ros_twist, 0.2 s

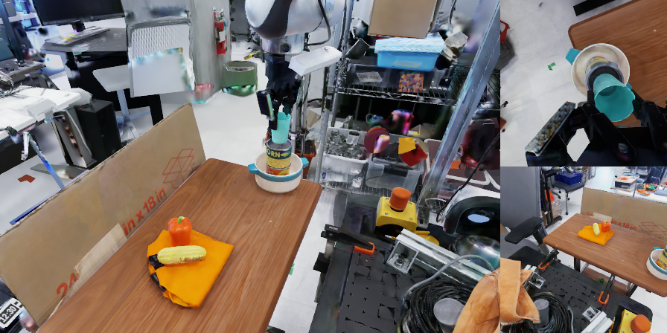R 539 -274 176, -2 1 -100, 29 96 1, 49. Camera 290 406 531, 36 -75 -56, -90 -44 0

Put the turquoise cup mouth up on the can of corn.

twist: {linear: {x: 0.000, y: 0.000, z: 0.000}, angular: {x: 0.00, y: 0.00, z: 0.00}}
gripper: {position: 0.030}
